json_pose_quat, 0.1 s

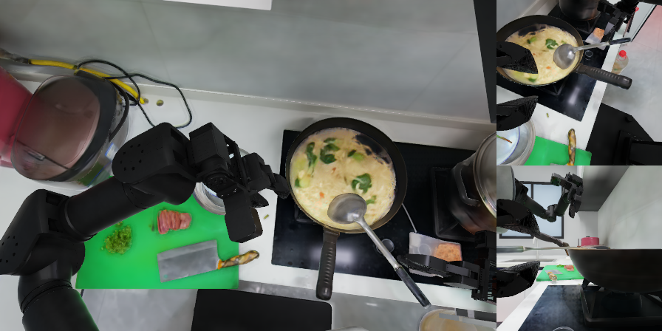R 315 -306 161, 17 98 0, 0 0 -100, 42. L 384 43 324, -2 -46 -89, -38 82 -42, 36. Camera 204 78 1021, 34 4 -94, 12 -99 0
{"right": {"position": [0.315, -0.306, 0.161], "rotation": [0.706, -0.703, 0.060, -0.064], "gripper": 0.042}, "left": {"position": [0.384, 0.043, 0.324], "rotation": [0.055, 0.186, -0.953, 0.231], "gripper": 0.036}}

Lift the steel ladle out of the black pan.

{"right": {"position": [0.318, -0.282, 0.161], "rotation": [0.705, -0.704, 0.059, -0.063], "gripper": 0.040}}
